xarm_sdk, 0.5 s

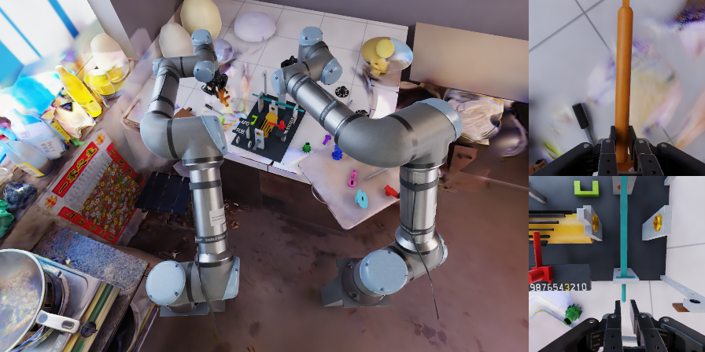R 702 -157 153, 1 -1 -100, 89 -46 1, 15. L 858 215 59, 3 -4 -100, 55 -83 5, 18. Camera -122 18 1068, 47 0 -89, -4 -100 -2
right.set_servo_cartesian([702.4, -157.3, 153.0, 179.4, 0.0, 62.8])
right.set_gripper_position(149)
left.set_servo_cartesian([857.5, 214.9, 59.5, 177.0, -0.3, 33.5])
left.set_gripper_position(174)

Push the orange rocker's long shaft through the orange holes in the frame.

right.set_gripper_position(155)
left.set_servo_cartesian([862.1, 189.0, 47.5, 178.0, 1.4, 45.2])
left.set_gripper_position(4)
